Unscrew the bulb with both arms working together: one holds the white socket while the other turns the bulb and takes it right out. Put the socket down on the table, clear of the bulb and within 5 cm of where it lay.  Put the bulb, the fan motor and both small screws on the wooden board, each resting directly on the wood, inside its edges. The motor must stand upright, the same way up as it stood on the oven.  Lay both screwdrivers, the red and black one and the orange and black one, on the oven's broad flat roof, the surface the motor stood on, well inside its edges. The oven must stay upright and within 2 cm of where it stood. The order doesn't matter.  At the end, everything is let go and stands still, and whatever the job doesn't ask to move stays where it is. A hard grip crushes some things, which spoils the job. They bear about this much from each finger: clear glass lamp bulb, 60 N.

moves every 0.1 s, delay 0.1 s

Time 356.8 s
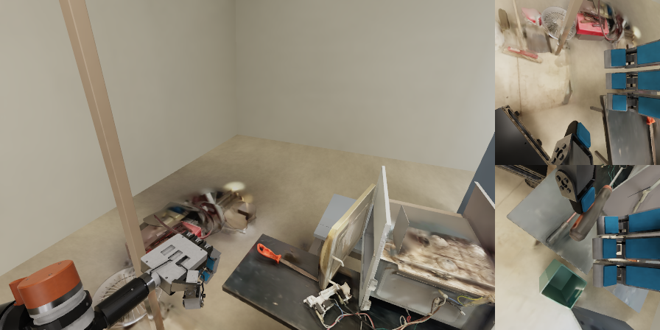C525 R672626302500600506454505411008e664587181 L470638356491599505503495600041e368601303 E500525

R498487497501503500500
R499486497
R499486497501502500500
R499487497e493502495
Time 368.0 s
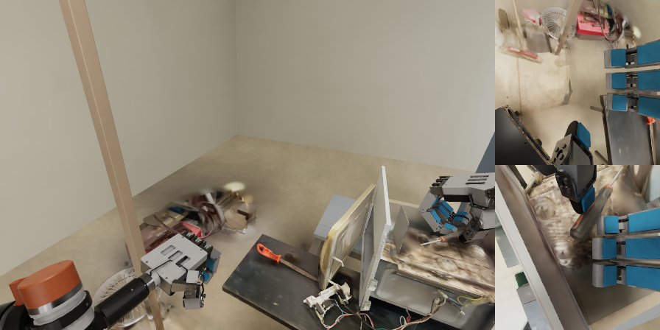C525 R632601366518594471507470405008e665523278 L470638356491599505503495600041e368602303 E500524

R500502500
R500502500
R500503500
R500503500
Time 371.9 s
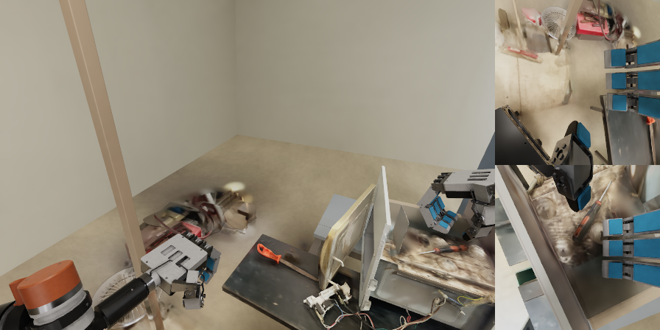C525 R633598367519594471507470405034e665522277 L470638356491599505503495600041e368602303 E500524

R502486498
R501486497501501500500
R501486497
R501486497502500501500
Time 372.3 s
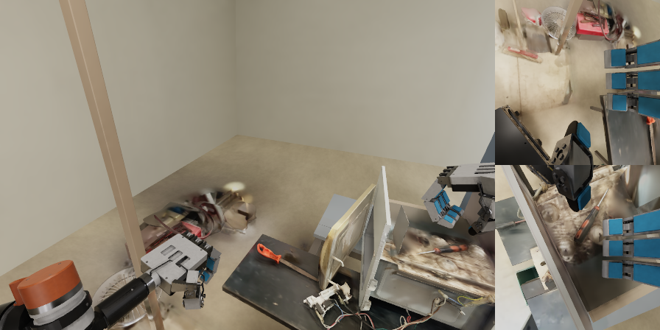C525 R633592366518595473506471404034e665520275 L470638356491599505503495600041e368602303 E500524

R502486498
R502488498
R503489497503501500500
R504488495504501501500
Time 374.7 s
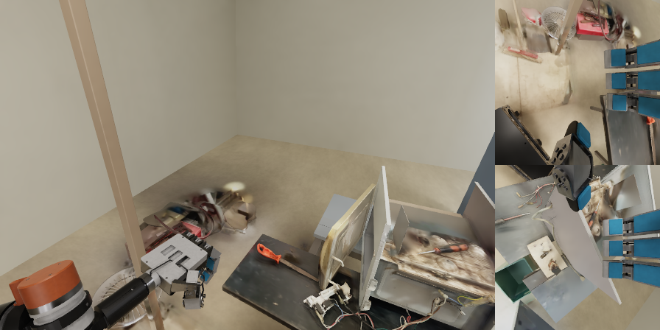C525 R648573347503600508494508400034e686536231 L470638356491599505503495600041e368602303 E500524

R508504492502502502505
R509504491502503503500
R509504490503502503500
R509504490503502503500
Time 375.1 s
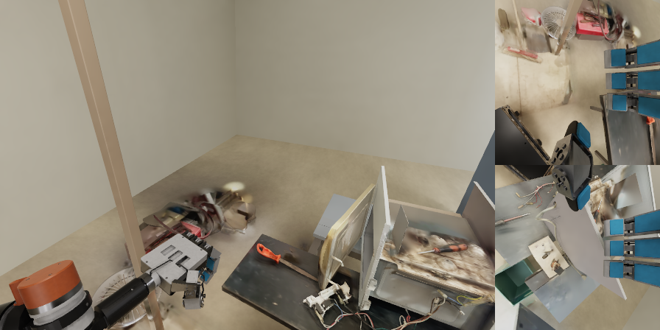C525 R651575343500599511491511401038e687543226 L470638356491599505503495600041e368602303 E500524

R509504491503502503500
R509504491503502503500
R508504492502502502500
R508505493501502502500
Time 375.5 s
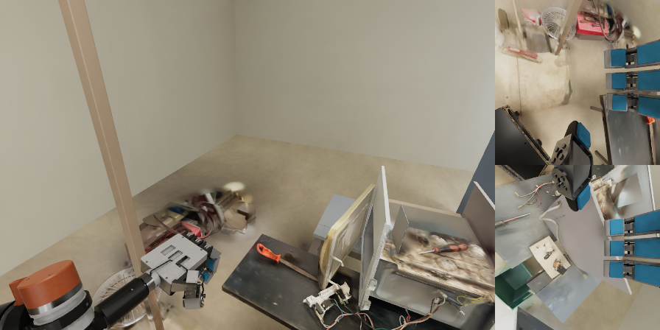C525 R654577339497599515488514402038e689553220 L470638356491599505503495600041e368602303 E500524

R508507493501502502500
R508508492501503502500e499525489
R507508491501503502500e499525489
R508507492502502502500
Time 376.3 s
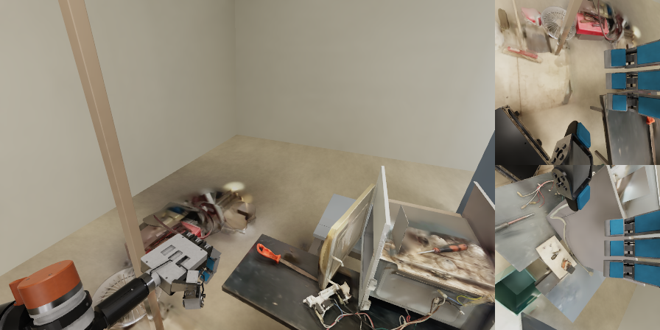C525 R661583332492598518481517403038e687569210 L470638356491599505503495600041e368602303 E500524

R506509493500502502500
R506510492500502501500
R506510492500502501500e495516491
R506510492500503502500e495517492
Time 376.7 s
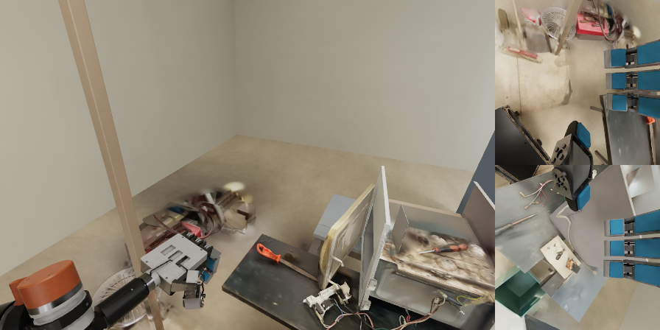C525 R663588329491598519478516404038e686573207 L470638356491599505503495600041e368602303 E500524

R507509493500503501500
R506510493499502501500
R505509493500502501500
R505509493500502501500e494513492
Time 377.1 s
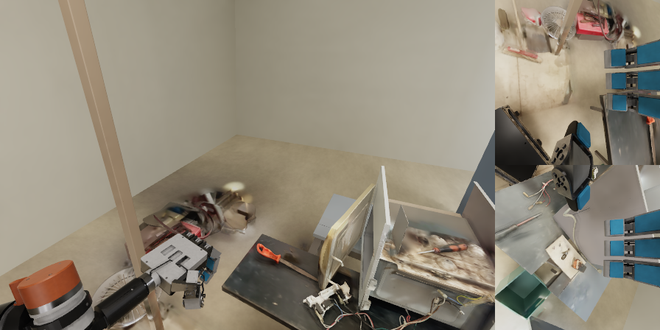C525 R666592326490598519474515405038e683578203 L470638356491599505503495600041e368602303 E500524

R505510493499503501500
R505511493499503501500
R504511493499503501500
R505511493
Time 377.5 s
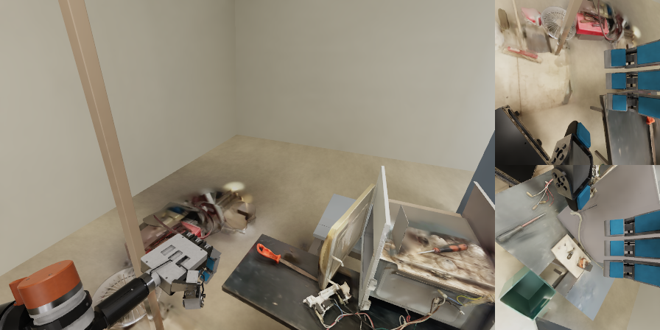C525 R668596323489598518470514406038e681582200 L470638356491599505503495600041e368602303 E500524

R504511492500502501500
R504511492499503501500
R504509494499503501500
R504510494499503500500
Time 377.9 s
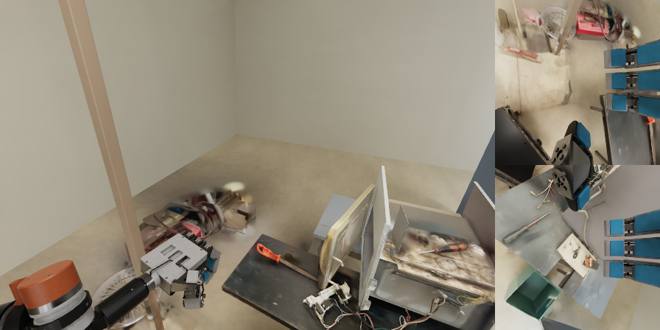C525 R669601320489598517466513407038e678585196 L470638356491599505503495600041e368602303 E500524

R503511493499503500500
R503511493499503500500e491512493
R503511493499503500500e491512494
R504511493499503500500
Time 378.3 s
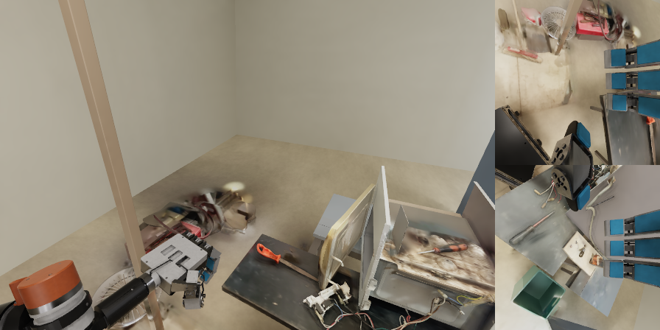C525 R671606317490598516462511408038e675589193 L470638356491599505503495600041e368602303 E500524

R503512493499503501500
R503512493499503500500
R503510493499502500500
R503510493499502500500
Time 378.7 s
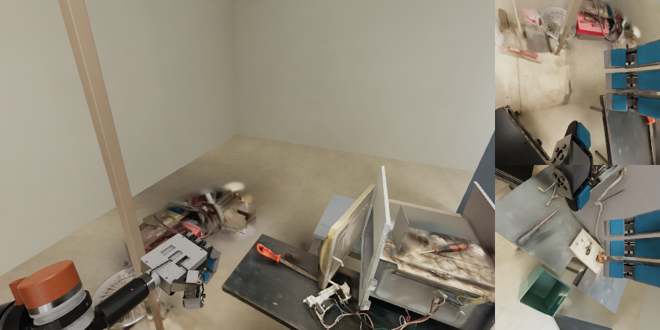C525 R672611314490598515459510410038e671592190 L470638356491599505503495600041e368602303 E500524

R503511494498503500500
R502512494498503500500
R502512493499503500500e489512495
R502512493499503500500e488512495
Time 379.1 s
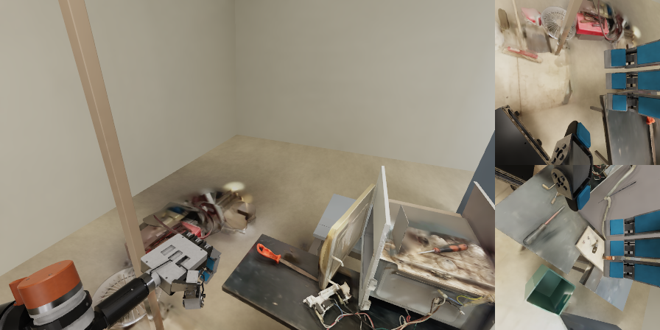C525 R673615311491599513455508411038e668594188 L470638356491599505503495600041e368602303 E500524

R503511494499503500500
R502511493498503500500
R502510494498503500500
R502511494499503500500
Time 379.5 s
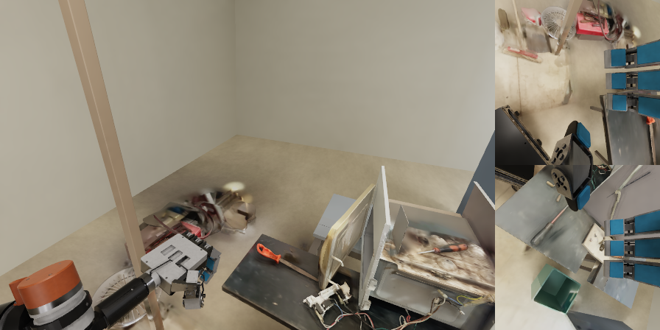C525 R674620309491599512451506413038e664597185 L470638356491599505503495600041e368602303 E500524

R501512494499503500500
R501512494498503500500
R501512494498503500500
R501513494e489510497
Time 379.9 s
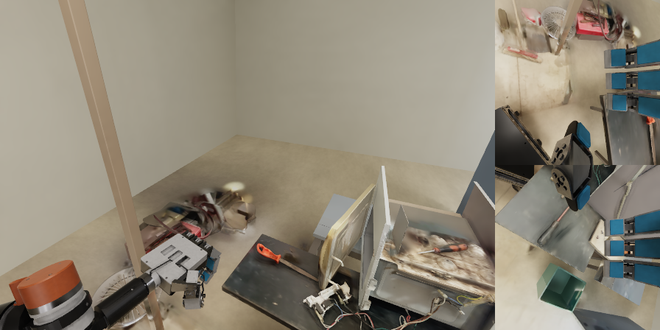C525 R675625306492599510447504415038e660600184 L470638356491599505503495600041e368602303 E500524

R501513494499502500500e489511498
R503512494499503500500
R502510495499503500500
R501511495498503500500
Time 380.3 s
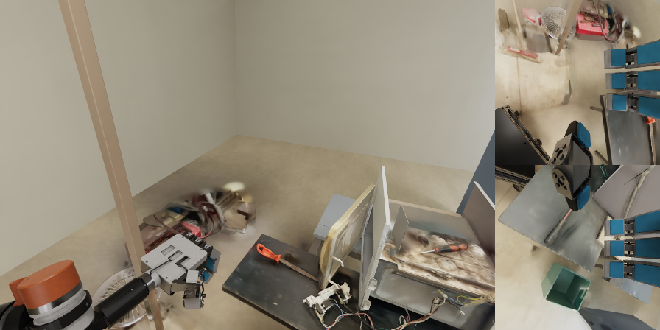C525 R675631303492599508444503417038e656603182 L470638356491599505503495600041e368602303 E500524

R500512495
R501513495499502500500
R501513495499503500500
R500512495498503500500
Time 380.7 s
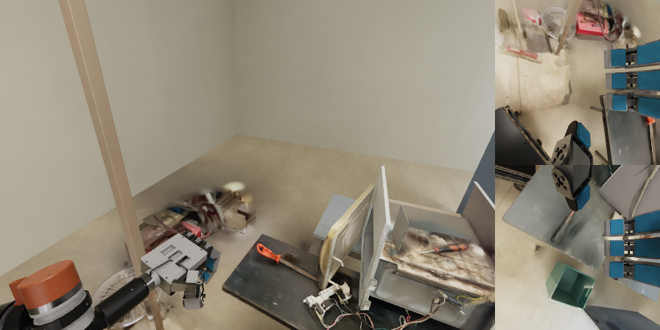C525 R676636301493600506441501419038e653605181 L470638356491599505503495600041e368602303 E500524

R501512495
R501512495499502500500
R501512496
R500511497499501500500
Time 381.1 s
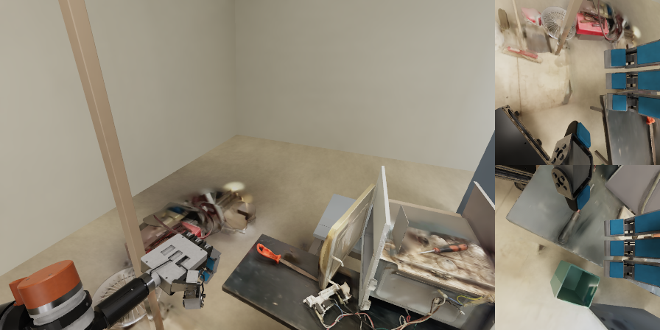C525 R676642299493600505439499421038e649607181 L470638356491599505503495600041e368602303 E500524

R500510498
R500509498499501500500e492509502
R500508498e492509502
R501506499
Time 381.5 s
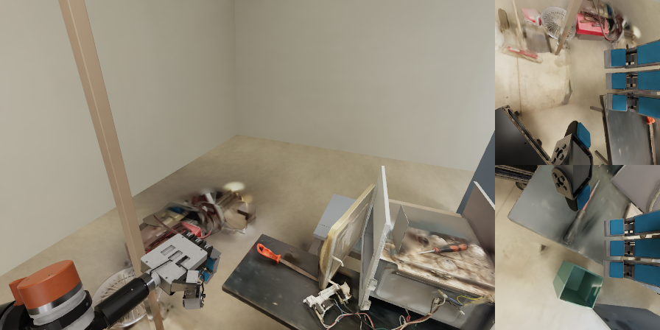C525 R676646298493600503438498422038e647610181 L470638356491599505503495600041e368601303 E500524

R500506499
R500506499500501500500
R500505499
R500504499
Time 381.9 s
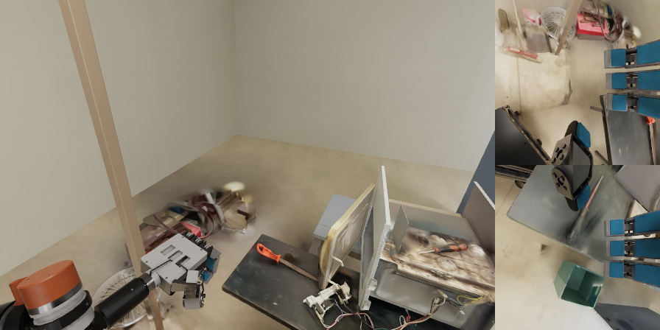C525 R676648298493600503437498422038e645612182 L470638356491599505503495600041e368601303 E500524

R500504499
R500504499
R500504499
R500503499499501500500
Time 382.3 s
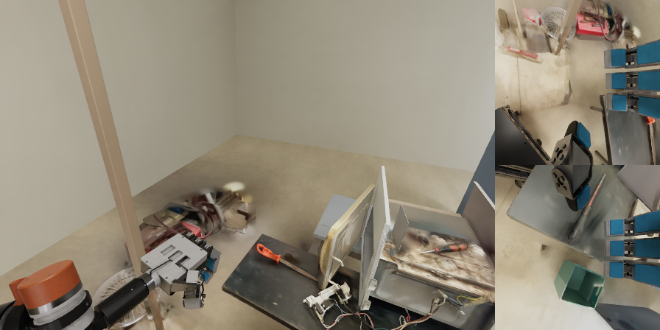C525 R676650297493600503437498422038e644613182 L470638356491599505503495600041e368602303 E500524

R500502499
R500502500
R500502500
R500502499
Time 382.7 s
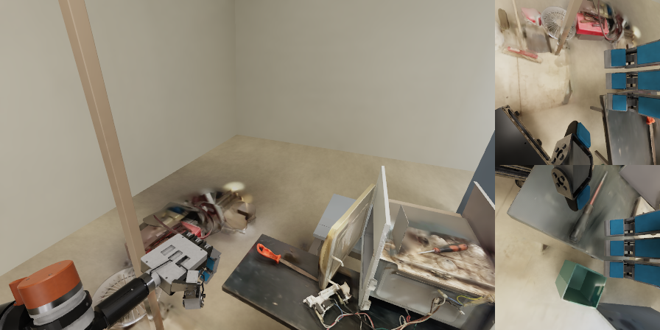C525 R676651297493600502436498423038e644613182 L470638356491599505503495600041e368602303 E500524

R500502499
R500502500
R500502500
R500502499
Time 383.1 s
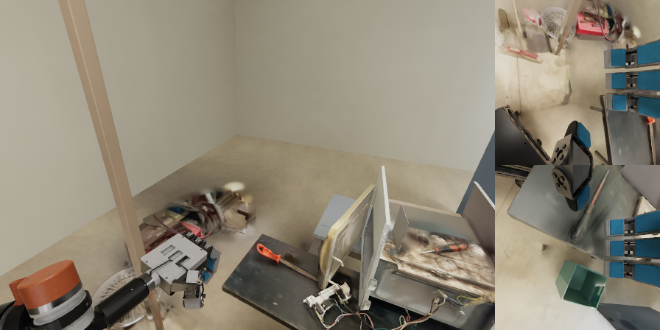C525 R676652297493600502436498423038e643614182 L470638356491599505503495600041e368602303 E500524

R500502499
R500502500
R500502500
R500502500
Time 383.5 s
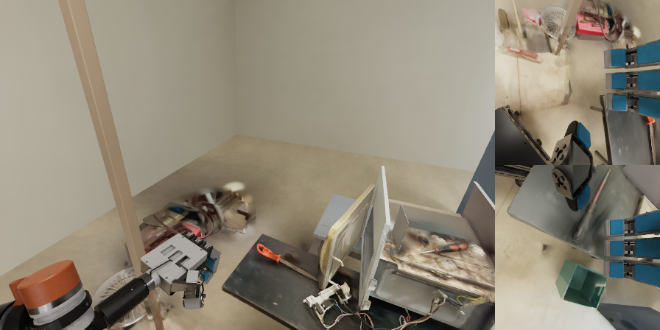C525 R676653297493600502436498423038e643614182 L470638356491599505503495600041e368602303 E500524

hold
hold
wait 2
R500505502
R500511504
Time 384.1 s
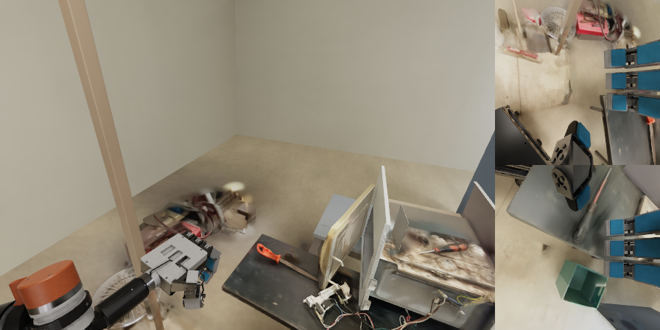C525 R676654297493600502436498423038e642615182 L470638356491599505503495600041e368602303 E500524

R499513504
R499513504
R500509504
R500507502
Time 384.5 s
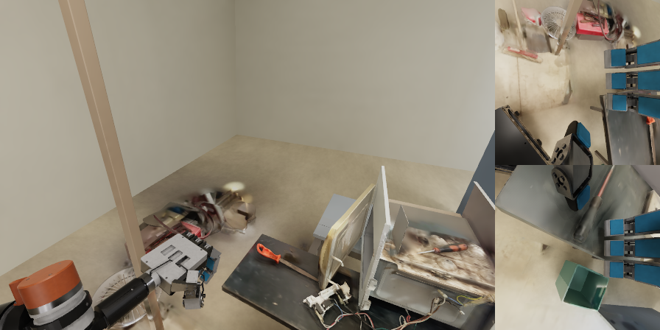C525 R676659298493600502436498423038e641618185 L470638356491599505503495600041e368602303 E500524

R500508500
R500509500
R500508500
R499506501500499500493
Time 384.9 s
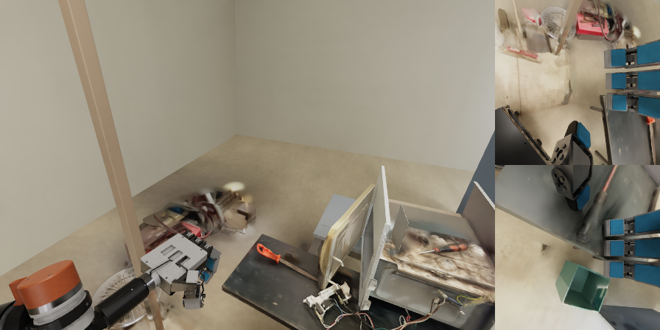C525 R676663299493600502436498423038e641620186 L470638356491599505503495600041e368602303 E500524

R498504502500499500493
R498503502500500501490
R498503502500500500491
R498502501
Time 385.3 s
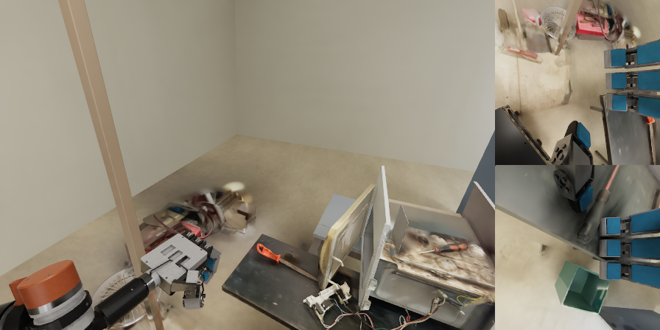C525 R675665299493600502437498422021e641621187 L470638356491599505503495600041e368602303 E500524

hold
R500500500500500500489
R500500500500500500489
hold
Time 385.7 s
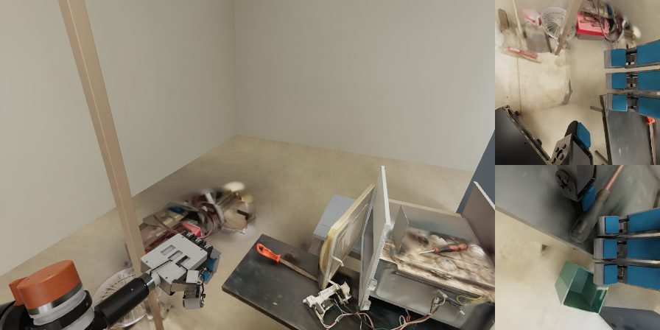C525 R675665299494600502437498422008e640621187 L470638356491599505503495600041e368602303 E500524

R500500500500500500505
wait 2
R500499500500500500505
R500499500500500500505
hold
